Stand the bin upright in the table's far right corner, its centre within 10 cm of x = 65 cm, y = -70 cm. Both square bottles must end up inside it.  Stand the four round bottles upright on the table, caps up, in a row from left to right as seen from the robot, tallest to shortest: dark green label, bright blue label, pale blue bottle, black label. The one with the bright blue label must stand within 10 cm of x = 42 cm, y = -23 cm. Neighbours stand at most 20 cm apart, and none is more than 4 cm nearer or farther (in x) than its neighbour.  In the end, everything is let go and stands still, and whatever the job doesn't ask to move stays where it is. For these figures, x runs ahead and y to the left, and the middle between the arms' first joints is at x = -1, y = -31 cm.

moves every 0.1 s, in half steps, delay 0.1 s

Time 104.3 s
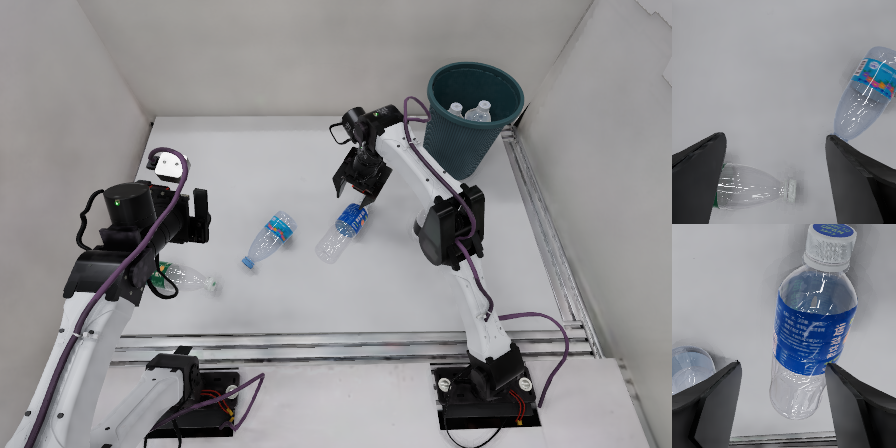C559 R510691384490599513587514452056 L429654351507551586599507488066

R519520474487502487500
R516516477488502488500
R513508487493500493500
R508502491
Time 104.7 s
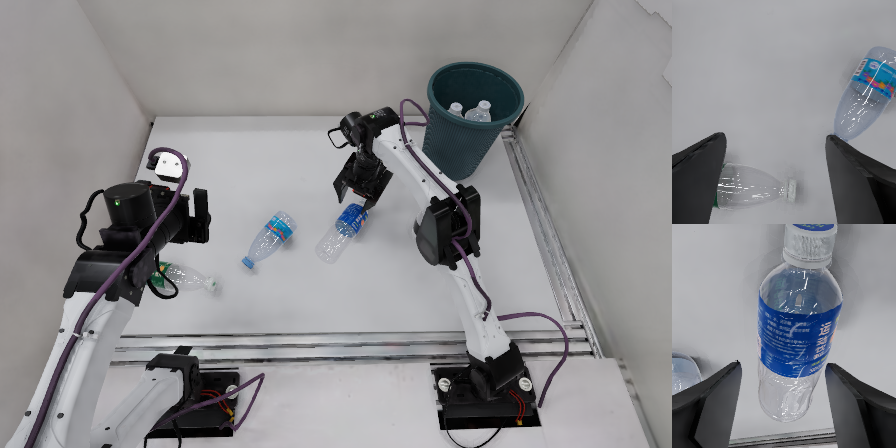C559 R512694381495600508587508451056 L429654351507551586599507488066

R504502498
hold
hold
hold
R499500502502500501538
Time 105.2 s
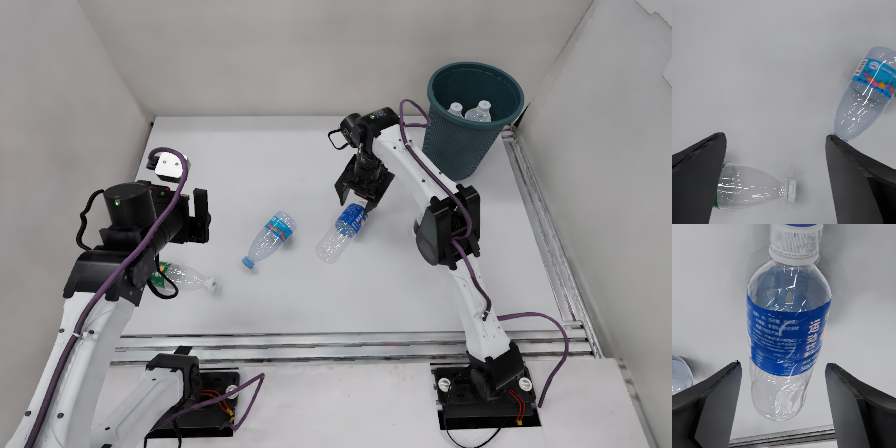C559 R512694380497600506587506451056 L429654351507551586599507488066

R499500502500500500538
R488522488494508499527
R480540478489514495500
R480542476489516495500
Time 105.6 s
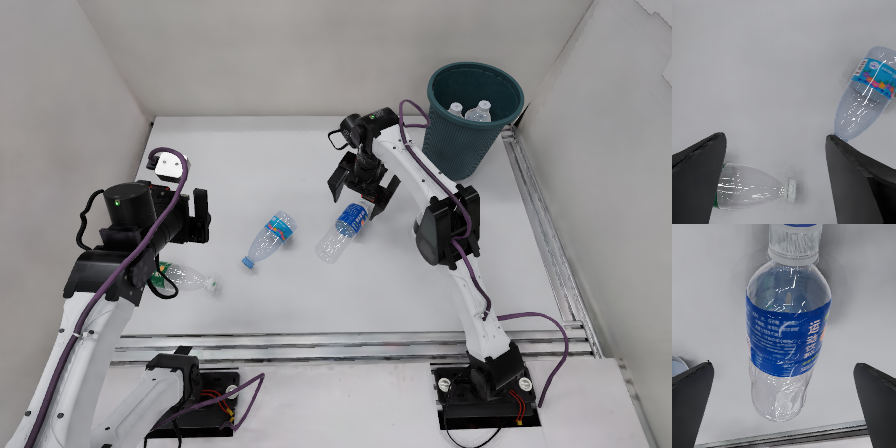C559 R512695380498600505586505450094 L429654351507551586599507488066

R483550482490512496500
R489548491496508500500
R493544503
R493538507
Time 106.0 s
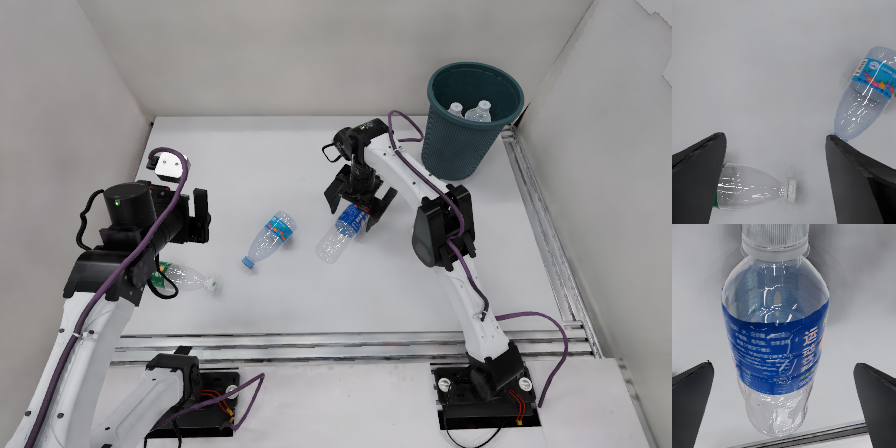C559 R511704375502600498584497446094 L429654351507551586599507488066

R490518513507504504500
R490510513507504504500
R490506513507502504500
R492510509
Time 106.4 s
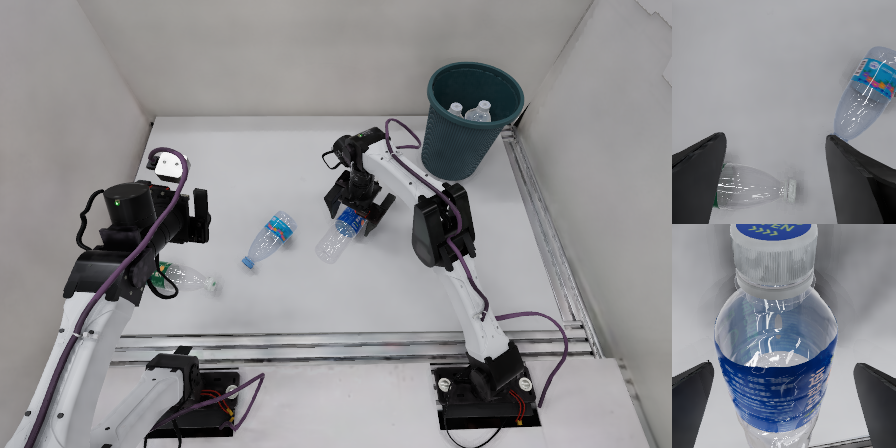C559 R510707376501600499584498445094 L429654351507551586599507488066

R494512506
R495516504
R495510504
R493502507
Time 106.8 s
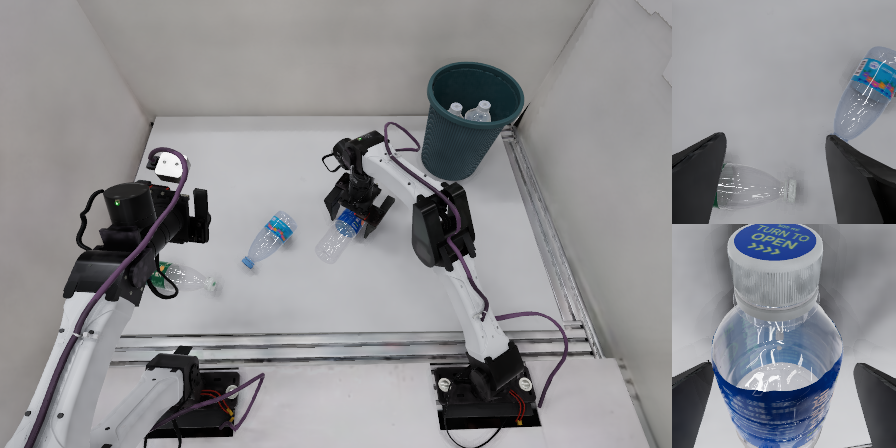C559 R510710376501600499584498445094 L429654351507551586599507488066

R493496507
R494494506
R495494504
R495494504
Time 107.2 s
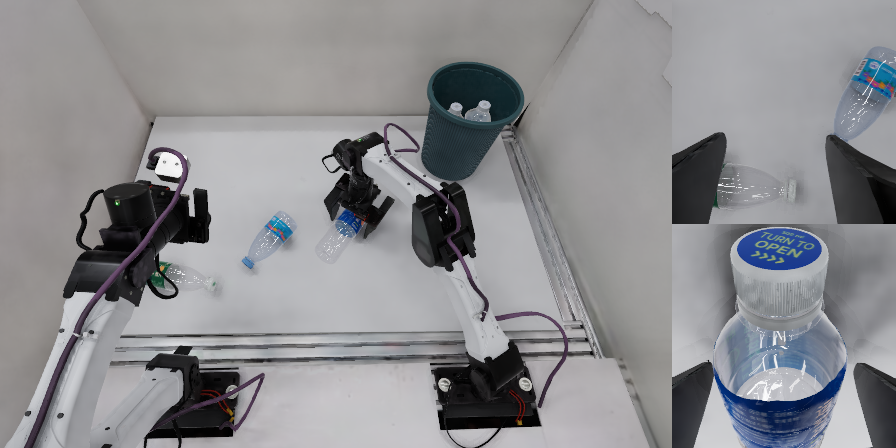C559 R510711376501600499584499445094 L429654351507551586599507488066

R496494502
R496492502
R499492502
R499490502
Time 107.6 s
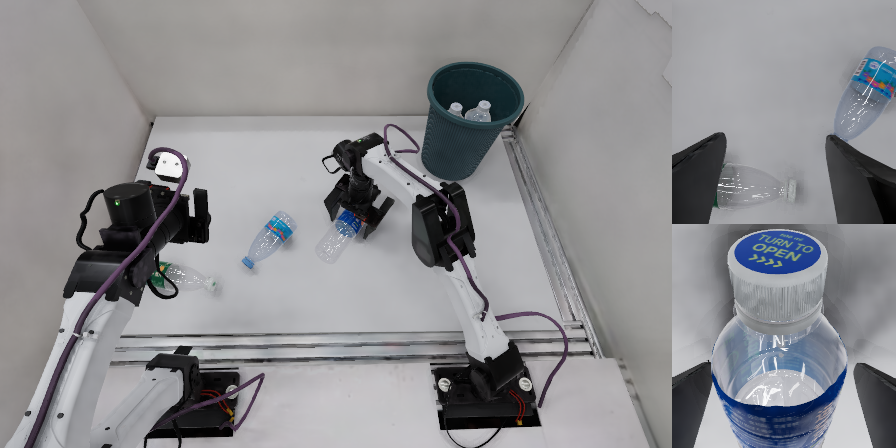C559 R510711376501600499584499445094 L429654351507551586599507488066

R499490502
R499490502
R499490502
R499490502
R499490502
R499492502
R499494502
